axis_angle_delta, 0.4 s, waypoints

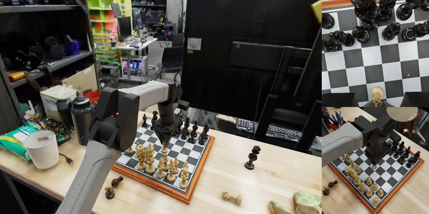R 491 -45 66, 27 -5 -96, -17 -99 0, 18. Camera -73 -256 566, 81 33 -49, 39 -92 3

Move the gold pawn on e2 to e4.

position: 0.2 0.1 0.0; rotation: 0.31 -0.89 0.33 0.3; gripper: 4.0
